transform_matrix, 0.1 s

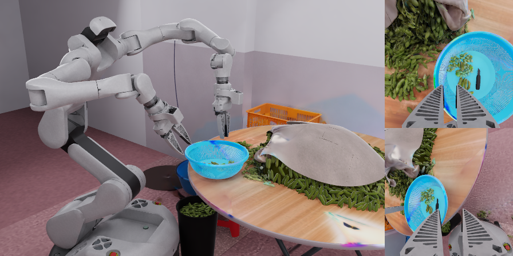R 465 -170 183, 37 40 -84, -21 -84 -50, 50. L 545 131 137, 9 -11 -99, -23 -97 9, 28. Camera 1030 -1601 825, -33 88 -34, 94 35 0
right matrix: 0.905 -0.208 0.370 0.465 -0.358 -0.842 0.403 -0.170 0.228 -0.497 -0.837 0.183; gripper: 0.050
left matrix: 0.968 -0.233 0.090 0.545 -0.223 -0.969 -0.111 0.131 0.113 0.088 -0.990 0.137; gripper: 0.028

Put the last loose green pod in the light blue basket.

right matrix: 0.906 -0.209 0.369 0.465 -0.358 -0.842 0.404 -0.170 0.226 -0.498 -0.837 0.183
left matrix: 0.983 -0.167 0.079 0.531 -0.160 -0.983 -0.086 0.156 0.092 0.072 -0.993 0.134; gripper: 0.029
